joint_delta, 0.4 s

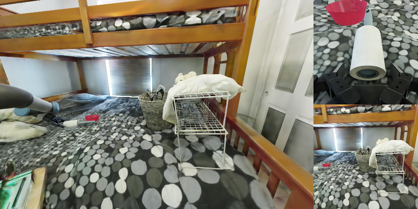R joints -101 -18 44 -99 -140 103, 786 -204 23, -32 -72 -62, -94 33 10, 85. Camera -396 -289 475, 76 -57 -30, -60 -80 -1

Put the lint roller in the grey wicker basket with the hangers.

R498501501499498499501
